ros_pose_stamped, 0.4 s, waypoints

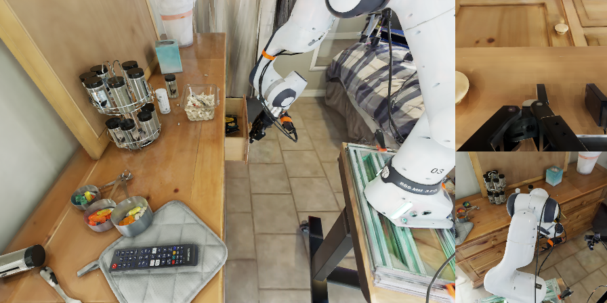R 476 -300 -182, 47 12 -87, -22 97 1, 40. Camera 384 500 485, 18 -70 -69, -97 -23 -2
pose: {position: {x: 0.4763, y: -0.3000, z: -0.1819}, orientation: {x: -0.107, y: 0.962, z: 0.035, w: 0.250}}
gripper: {position: 0.0405}

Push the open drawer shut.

pose: {position: {x: 0.5912, y: -0.2766, z: -0.1722}, orientation: {x: -0.109, y: 0.933, z: 0.043, w: 0.341}}
gripper: {position: 0.0399}
